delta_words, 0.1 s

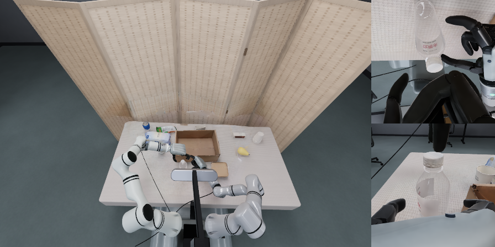R 2 1087 467, -95 31 -5, -6 0 100, 85, tips -3 85 134, -11 154 143, -18 80 87, -32 84 75, -49 86 65. L -40 1004 469, 19 83 -53, 98 -14 12, 77, tips 23 80 133, 41 145 145, 31 82 79, 47 86 69, 60 82 57. Camera 1229, -1 78 62, 100 1 0

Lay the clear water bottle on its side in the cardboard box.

R right 26 up 12 near 1 tipright 1 open 16t499495503i501506499 L left 1 up 4 tipnear 2 ccw 6 tipright 2 open 7t500500500i500499500
